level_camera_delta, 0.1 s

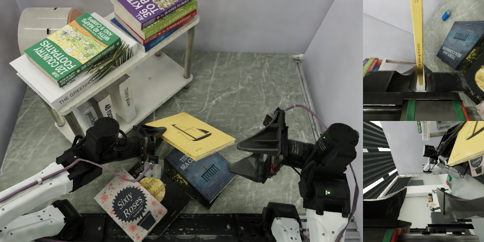R 144 567 258, -98 0 22, -3 99 -11, 86. L -25 728 395, 91 24 35, -1 84 -54, 13. Camera 957, 3 86 52, 100 -4 0

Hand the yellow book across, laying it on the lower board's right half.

R500499500501501500501 L501498529494468509487
